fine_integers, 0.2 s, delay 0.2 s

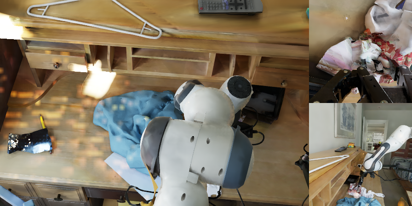R 622 -31 78, 26 10 -96, -29 96 2, 34. Camera -188 -26 1352, 54 14 -83, 26 -97 0
62208,-3077,7787,-4096,28370,852,3394

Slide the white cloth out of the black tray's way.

60920,-2422,6501,-4506,28346,618,3153
